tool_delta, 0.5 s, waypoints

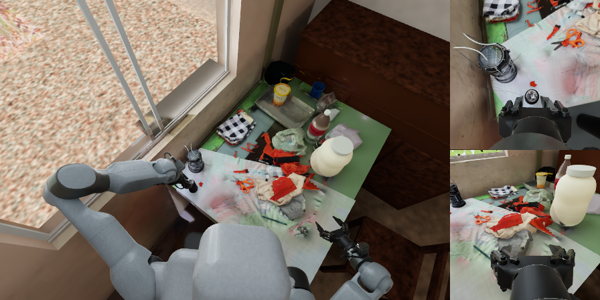R 473 1142 221, -24 59 77, 96 1 29, 89. L -173 1177 418, 25 95 21, 65 0 -76, 43. Camera 1305, 1 89 46, 100 -1 0

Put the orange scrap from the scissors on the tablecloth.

L544526502495504514501
